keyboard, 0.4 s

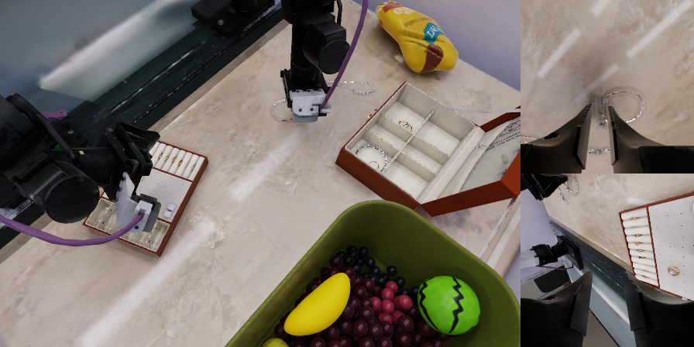R -183 497 295, 64 64 43, -46 76 -45, 39. L 86 599 460, 2 94 -33, -100 0 -6, 21. Camera 622, 0 89 45, 100 0 0

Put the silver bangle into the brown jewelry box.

L> f2
